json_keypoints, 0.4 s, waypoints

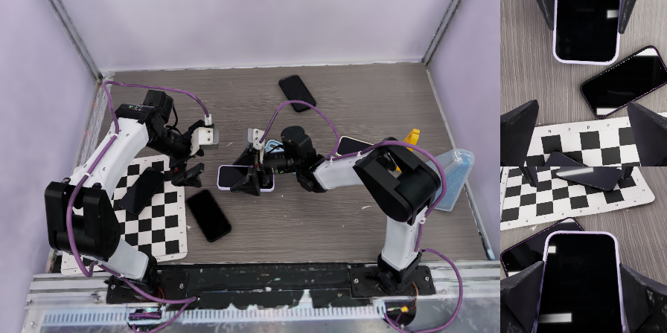R 263 76 102, 2 98 -19, 99 -4 -9, 75. L 267 163 145, -1 -66 -75, -100 -1 1, 89. Camera -202 12 948, 50 3 -86, -2 -100 -4
{"right": {"points": [260.0, -41.7, 124.4, 215.8, 78.2, 106.2, 310.3, 74.1, 97.4]}, "left": {"points": [267.3, 242.4, 234.9, 212.2, 162.6, 145.7, 321.1, 163.3, 144.3]}}

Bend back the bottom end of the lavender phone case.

{"right": {"points": [263.4, -33.8, 138.4, 225.0, 85.9, 124.2, 305.1, 84.7, 123.0]}, "left": {"points": [266.7, 242.5, 234.8, 212.1, 162.1, 145.7, 321.2, 163.9, 144.1]}}
